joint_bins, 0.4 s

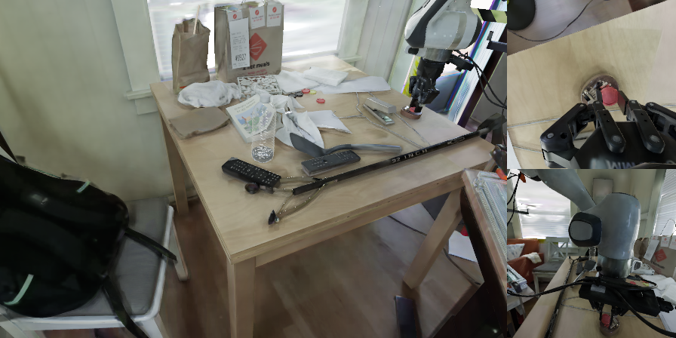R joints -63 48 -14 -98 18 142 -108, 165 -629 39, 0 3 -100, -37 93 3, 31. Camera 476 466 557, 18 -75 -63, -97 -25 2

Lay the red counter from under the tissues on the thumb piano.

127 129 128 129 128 126 128 0
